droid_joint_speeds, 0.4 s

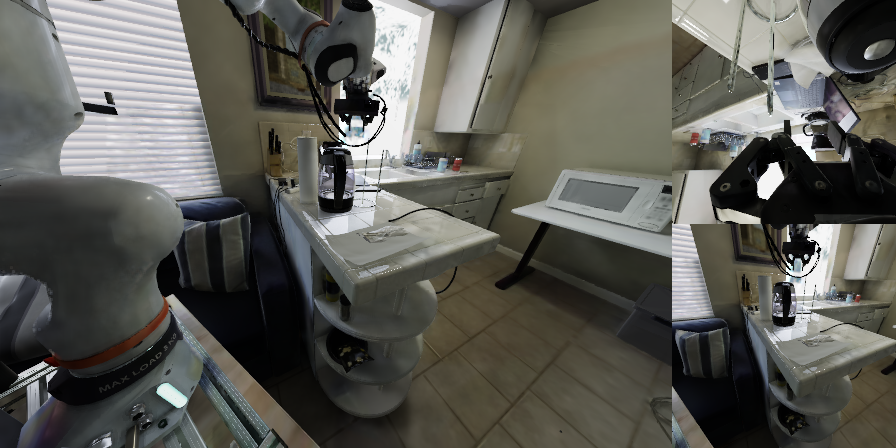R joints 40 7 -43 -102 44 144 -54, 742 34 318, 66 33 -67, -42 91 3, 49. Camera 26 -373 288, 75 51 -42, 57 -82 3

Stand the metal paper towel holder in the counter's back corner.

[-0.14, 0.14, 0.01, 0.16, 0.10, -0.14, -0.08, 0.45]
